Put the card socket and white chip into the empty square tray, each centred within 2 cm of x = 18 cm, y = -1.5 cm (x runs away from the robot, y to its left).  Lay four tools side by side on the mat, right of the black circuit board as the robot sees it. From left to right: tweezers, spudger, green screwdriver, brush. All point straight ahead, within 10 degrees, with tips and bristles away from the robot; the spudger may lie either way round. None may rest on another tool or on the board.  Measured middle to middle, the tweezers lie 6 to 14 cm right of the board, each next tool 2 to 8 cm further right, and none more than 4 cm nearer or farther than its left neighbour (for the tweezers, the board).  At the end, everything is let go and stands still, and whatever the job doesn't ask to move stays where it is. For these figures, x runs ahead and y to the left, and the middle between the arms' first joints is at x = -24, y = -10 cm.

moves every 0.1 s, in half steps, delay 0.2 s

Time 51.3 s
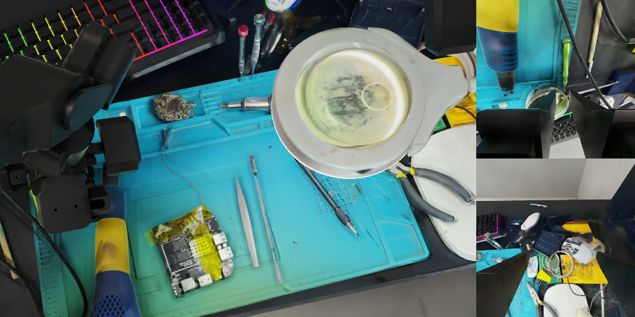C563 R563636367487567573598499518086 L442684339466592518410473467017

L487524501496496498500
L488524503496496498500
L488524503496498498500
L488524503496498498500
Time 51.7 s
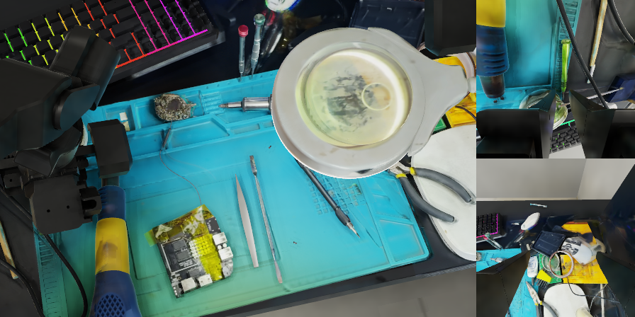C563 R563636367487567573598499518086 L440689339468593515410474465017

L488524503
L490522503498498497500
L492520502
L494516501
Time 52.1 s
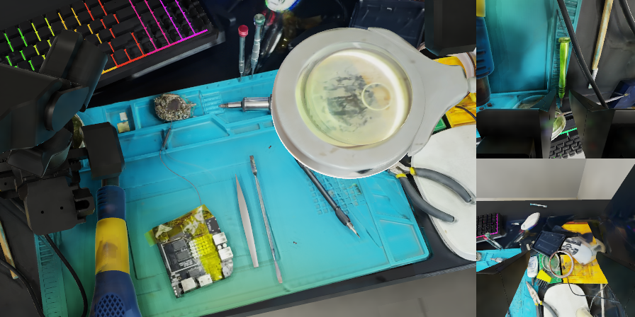C563 R563636367487567573598499518086 L437693340469594514410475464017

L494516501
L497508502498500501489
L497504499498500501489
hold
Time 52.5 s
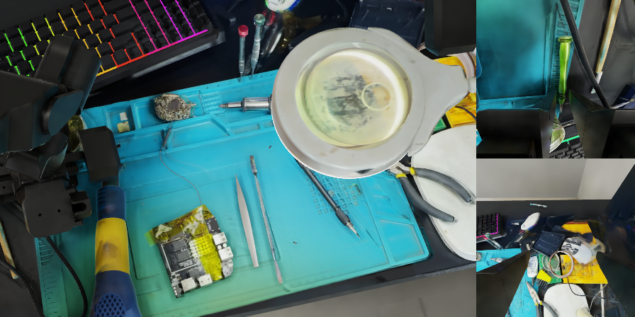C563 R563636367487567573598499518086 L436695340470594513410476464013

hold
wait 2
L506496494500484500500
L514488489500466500500
L517484485500464500500
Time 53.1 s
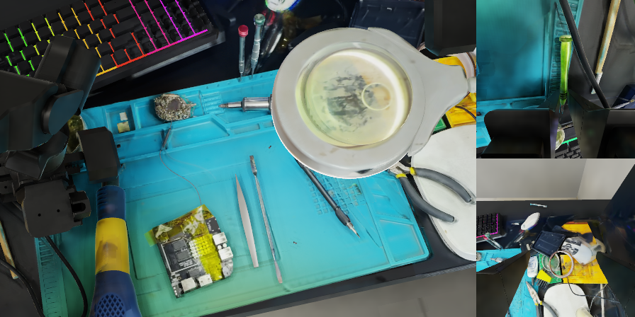C563 R563636367487567573598499518086 L436696340469594512410475464008

L515486482497470499500
L515488482496480498500
L513488478496484498500
L513488478496492498500
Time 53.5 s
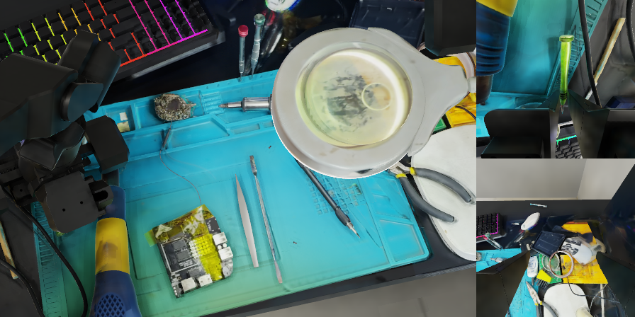C563 R563636367487567573598499518086 L439693337467594504421475444008

L512486481495498496500
L508480486499498494500
L504474495504496491500
L506474494505494485500
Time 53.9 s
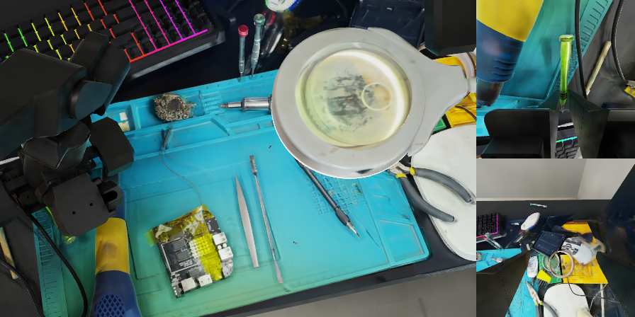C563 R563636367487567573598499518086 L442690333469595500423475442008

L508476490507492480500
L511478487509490476500
L511480487511488472500
L512480486512488469500
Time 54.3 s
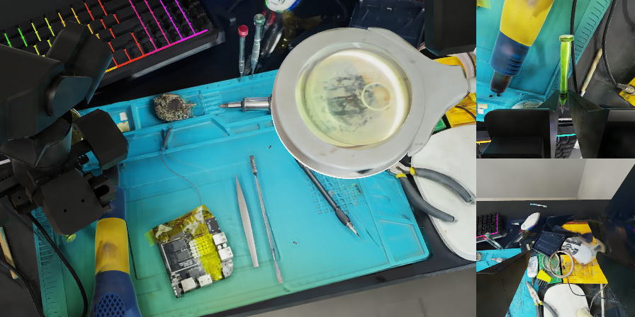C563 R563636367487567573598499518086 L443685331481598503424487437008

L512480486511488468500
L509488492507494480500
L502496496503498493500
hold
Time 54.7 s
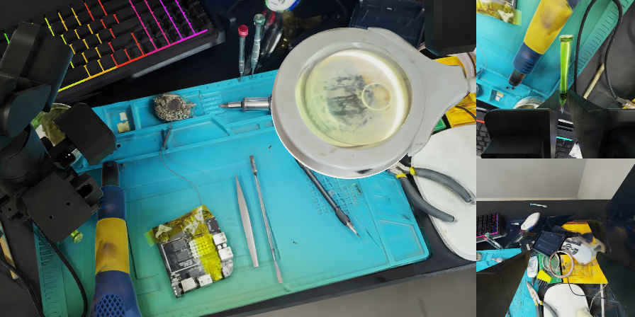C563 R563636367487567573598499518086 L445681328500600509429506430008

hold
hold
hold
L525504515503506498500
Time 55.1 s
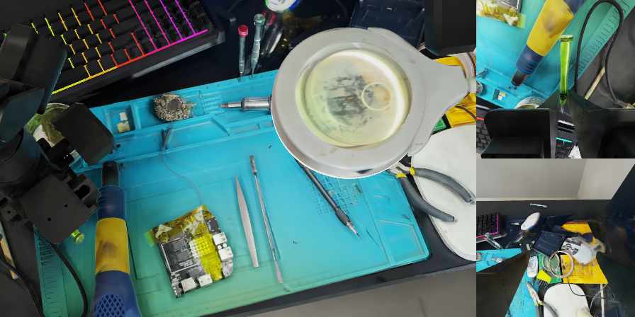C563 R563636367487567573598499518086 L445681328500600510428506431008

L594512549513524490500
L684522574521544480500
L756532570527556472500
L784534538527560467500
L755534501520554472500
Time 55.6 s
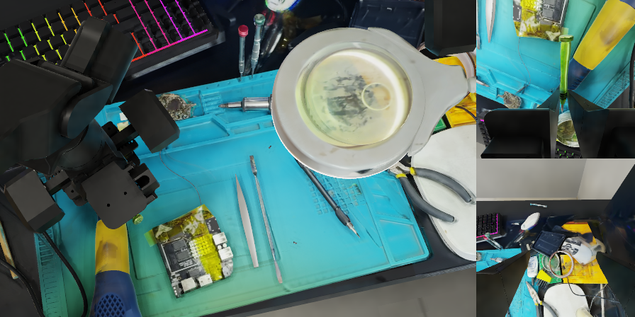C563 R563636367487567573598499518086 L476686340514597520415523452008

L670524484512536481500
L571512490505514492500
L513502502
hold
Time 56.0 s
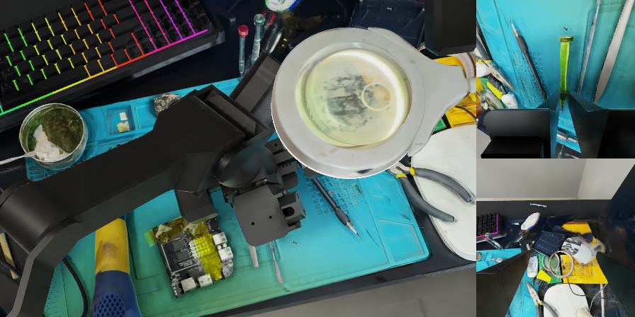C563 R563636367487567573598499518086 L513691339534591523410539479008

hold
hold
hold
L500506500505496509500
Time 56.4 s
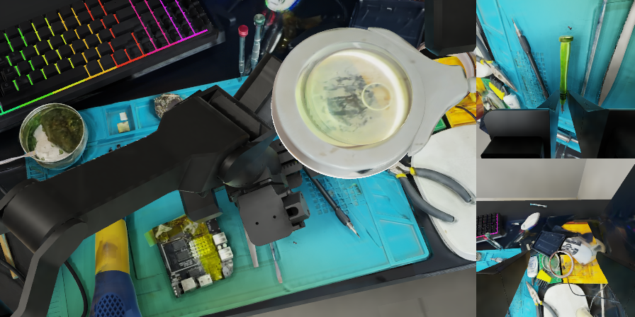C563 R563636367487567573598499518086 L512691340533591524410538478008

L500508500510494520500
L498510501508494516500
L498512501502498508500
L498510501
L500510500501500502500
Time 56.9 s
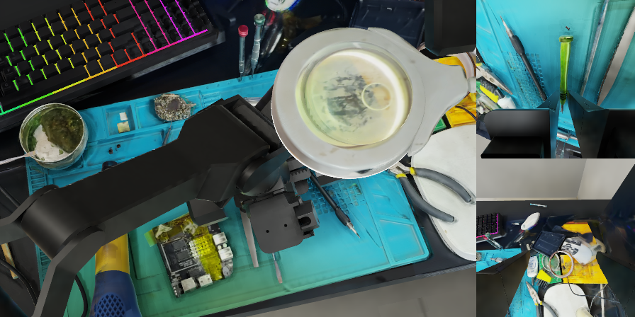C563 R563636367487567573598499518086 L512693340524593528408531477008

L500510500
L500508500
hold
hold
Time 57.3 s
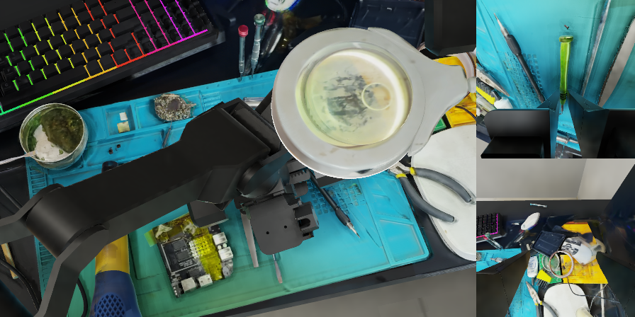C563 R563636367487567573598499518086 L513695340524593529407531477008

L499500498500498500509
L499500498500500500509
L499500498500500500507
hold
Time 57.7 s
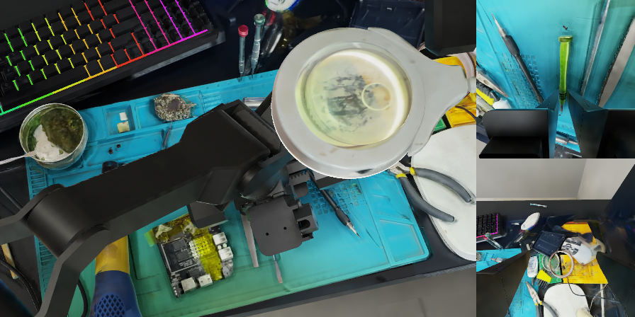C563 R563636367487567573598499518086 L512695339523593529407530477018

L497492499500502500500
L497484495501504502500
L497484495505516501500
L496488498508528502500
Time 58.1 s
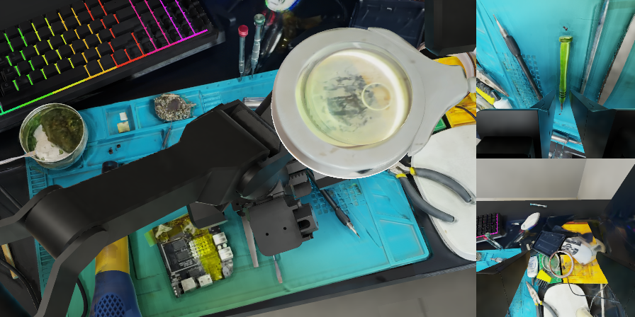C563 R563636367487567573598499518086 L512694339524593529407530478018

L496496498509536504500
L500498500508536502500
L501498502510534501500
L498500501511532503500
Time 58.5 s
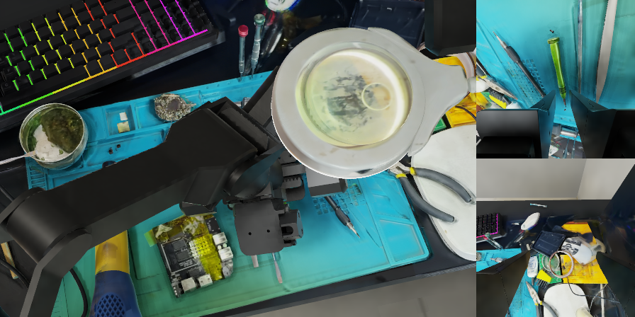C563 R563636367487567573598499518086 L512692338529592528405530501018

L498500501508520502500
L500500500503508501500
hold
hold
